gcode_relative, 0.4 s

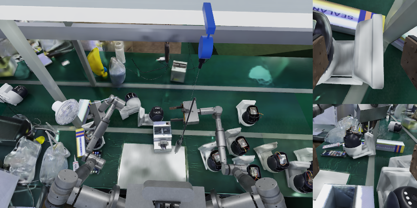R 530 -47 303, -9 99 -10, 99 10 7, 77. L 501 506 202, -15 60 -79, 88 45 17, 59. Camera -103 36 1376, 55 2 -83, 4 -100 1

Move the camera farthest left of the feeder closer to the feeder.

T1 G91 G1 X0.0 Y0.0 Z0.0 A0.0 B0.0 C0.0 S78.0
T2 G91 G1 X16.2 Y14.2 Z-41.8 A0.6 B-0.4 C-1.8 S56.1
